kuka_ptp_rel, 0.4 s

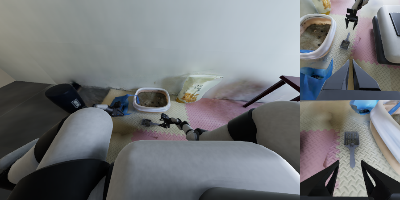R joints -5 -3 16 -42 -50 -33 -60, 476 -51 95, 17 78 -60, 98 -21 0, 59. L joints 7 60 -2 -98 11 -11 -74, 440 271 280, 7 -73 -68, -100 -9 0, 9. Torso joints 121. Base. Camera 64 59 848, 69 -1 -72, 0 -100 1

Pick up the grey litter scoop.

R: PTP_REL {A1 -0.33, A2 -1.02, A3 0.00, A4 0.06, A5 -0.59, A6 0.15, A7 -0.67}
R: GRIP(51.4)
L: PTP_REL {A1 0.03, A2 2.66, A3 1.02, A4 -3.24, A5 2.71, A6 1.19, A7 -0.15}
L: GRIP(8.1)
SET_torso({t1 -10.4})
